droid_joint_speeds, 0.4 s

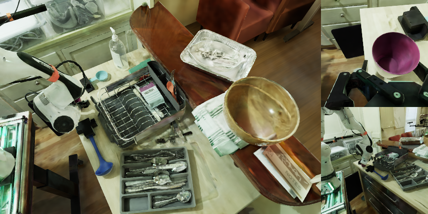R joints 33 17 -17 -148 86 130 20, 351 234 49, -9 72 -69, 99 13 0, 85. Camera 636 -406 960, 13 49 -86, 97 -25 1

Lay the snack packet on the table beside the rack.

[-0.12, -0.60, -0.25, -0.17, -0.80, 0.01, 0.51, 0.00]
